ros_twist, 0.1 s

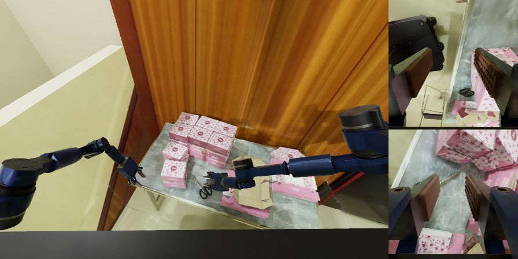R 447 -68 218, 44 41 -80, 87 4 50, 29. L 471 305 172, -9 -33 -94, 98 -19 -3, 48. Base. Camera 19 0 1089, 68 0 -73, -1 -100 0

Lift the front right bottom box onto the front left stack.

right_twist: {linear: {x: 0.052, y: -0.020, z: -0.048}, angular: {x: -0.04, y: -0.06, z: -0.04}}
right_gripper: {position: 0.002}
left_twist: {linear: {x: 0.007, y: -0.016, z: -0.001}, angular: {x: -0.10, y: 0.07, z: 0.04}}
left_gripper: {position: 0.051}
cmd_vel: {linear: {x: 0.000, y: 0.000}, angular: {z: 0.00}}
